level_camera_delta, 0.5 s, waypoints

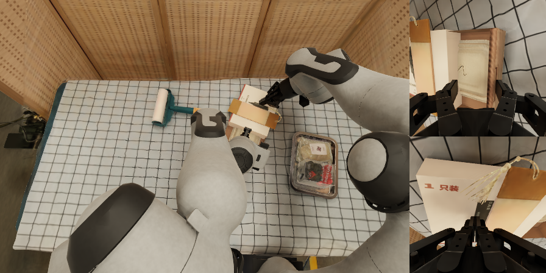R 255 807 473, -55 83 2, -23 -13 -97, 1. L 154 810 292, 20 87 46, -33 50 -80, 55. Camera 871, 1 93 36, 100 -1 0

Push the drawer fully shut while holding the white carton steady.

R497503492500500500499 L531507564503501500501
